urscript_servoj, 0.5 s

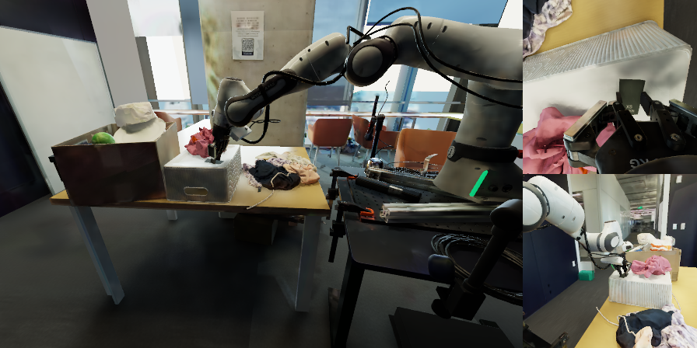R joints -6 74 3 -47 -6 140 0, 863 -69 169, 31 -4 -95, 4 100 -3, 37. Camera 423 711 482, 26 -88 -40, -96 -28 0
servoj([-0.1026, 1.2961, 0.0481, -0.8178, -0.0964, 2.4504, 0.0068])
rq_move(149)

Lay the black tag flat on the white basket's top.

servoj([-0.0769, 1.2911, 0.0434, -0.7992, -0.0571, 2.4108, 0.0120])
rq_move(199)
